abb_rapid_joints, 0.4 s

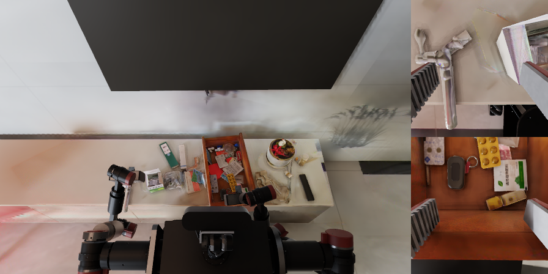R joints 122 -113 -115 -115 -18 134 11, 287 -116 150, 35 5 -94, 12 -99 -1, 70. L joints -107 -84 108 -132 -7 131 -22, 393 400 127, 29 0 -96, 0 -100 0, 70. Camera -102 19 1236, 57 1 -82, 0 -100 -1
T_ROB_R: MoveAbsJ [122.3,-113.4,-114.7,-115.4,-18.3,133.7,10.8], vmax, fine, tool0;
T_ROB_R: g_MoveTo 70.0;
T_ROB_L: MoveAbsJ [-107.2,-84.0,107.5,-132.3,-7.2,130.5,-22.2], vmax, fine, tool0;
T_ROB_L: g_MoveTo 70.0;

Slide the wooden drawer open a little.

T_ROB_R: MoveAbsJ [118.8,-114.5,-116.0,-118.7,-21.8,135.0,8.8], vmax, fine, tool0;
